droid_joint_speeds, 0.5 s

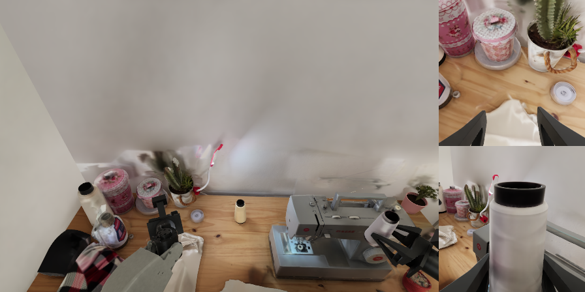R joints 28 -97 21 112 -64 47 4, 465 -360 361, 75 66 -3, 65 -75 12, 45. L joints 6 32 -30 -104 60 21 -59, 599 252 205, 77 28 -57, 35 -94 1, 48. Torso joints -150. Base. Camera 153 62 877, 79 0 -61, 1 -100 1

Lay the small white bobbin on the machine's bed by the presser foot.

[-0.20, -0.05, 0.21, -0.27, -0.54, 0.05, 0.68, 0.67, -0.12, -0.51, 0.47, 0.43, -0.48, -0.04, 0.07, 0.57, 0.000, 0.000, 0.000, 0.002]
